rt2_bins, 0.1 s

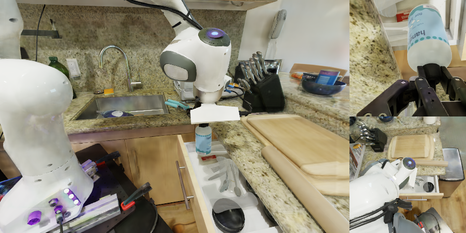R 475 -160 73, 38 25 -89, -68 73 -8, 27. Camera 35 -435 368, 63 63 -46, 71 -71 0

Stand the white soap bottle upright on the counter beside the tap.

0 128 128 128 128 128 128 255
